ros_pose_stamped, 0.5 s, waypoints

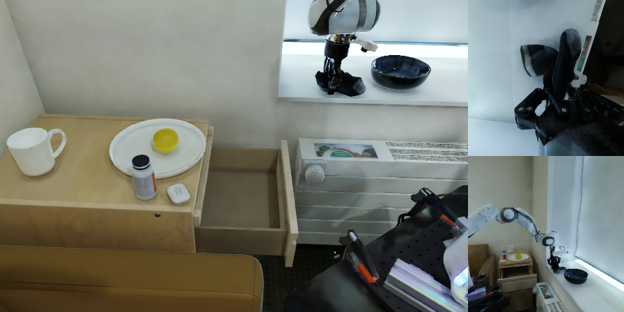R 670 -266 245, 0 -1 -100, -88 48 -1, 37. Camera -71 564 829, 66 -41 -64, -53 -85 0
pose: {position: {x: 0.6697, y: -0.2664, z: 0.2446}, orientation: {x: 0.511, y: -0.859, z: 0.005, w: 0.001}}
gripper: {position: 0.0369}

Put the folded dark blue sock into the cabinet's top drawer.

pose: {position: {x: 0.6583, y: -0.2502, z: 0.3173}, orientation: {x: 0.509, y: -0.861, z: 0.000, w: 0.001}}
gripper: {position: 0.0000}
